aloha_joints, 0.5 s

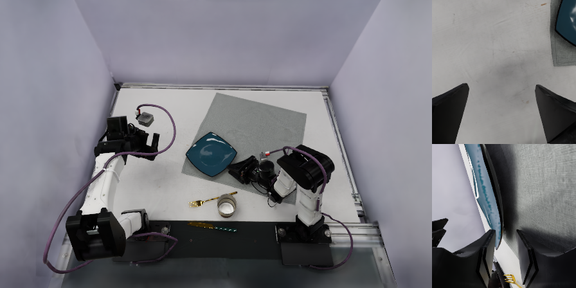R joints 35 112 16 72 -11 85, 263 -39 23, 63 67 -39, -27 -29 -92, 26. L joints 7 64 51 -39 17 20, 282 301 159, 63 -23 -75, -32 -95 2, 82. Camera -178 33 962, 52 0 -86, 1 -100 1
[0.118, 1.113, 0.889, -0.675, 0.305, 0.342, 1.00, 0.610, 1.956, 0.284, 1.261, -0.184, 1.489, 0.31]

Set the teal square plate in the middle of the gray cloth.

[0.118, 1.113, 0.889, -0.675, 0.305, 0.342, 1.00, 0.643, 1.914, 0.394, 1.067, -0.142, 1.495, 0.32]
